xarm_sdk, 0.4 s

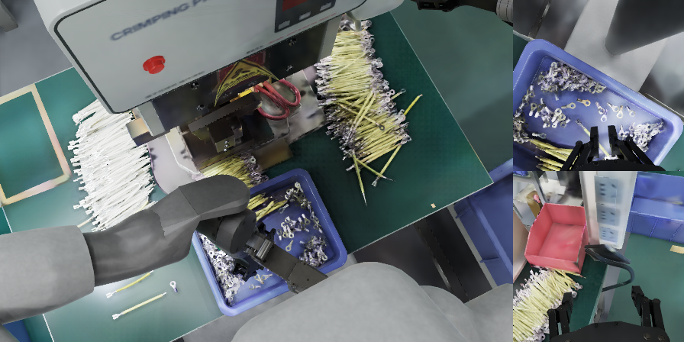R 474 -431 144, 77 32 -56, 38 -93 0, 72. L 203 0 45, -21 -14 -97, -53 85 -1, 12. Camera 129 47 1061, 20 -10 -98, -45 -90 0
right.set_servo_cartesian([473.9, -431.1, 144.1, -179.8, -56.1, 22.2])
right.set_gripper_position(849)
left.set_servo_cartesian([203.2, 0.3, 45.0, -179.2, -14.7, -148.3])
left.set_gripper_position(147)

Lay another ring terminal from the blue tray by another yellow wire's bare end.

left.set_servo_cartesian([203.4, 1.9, 27.5, -179.8, -0.4, -156.3])
left.set_gripper_position(188)
